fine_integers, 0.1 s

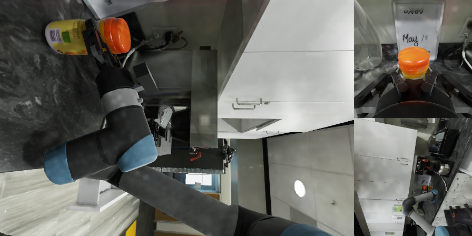R 577 402 131, 79 47 -39, 51 -86 0, 71. Camera 186 550 342, 69 -72 -9, 7 -5 100
57655,40184,13104,-23102,-6411,-15333,7058

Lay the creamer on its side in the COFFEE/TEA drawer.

56031,38406,15852,-23022,-6411,-15451,3040
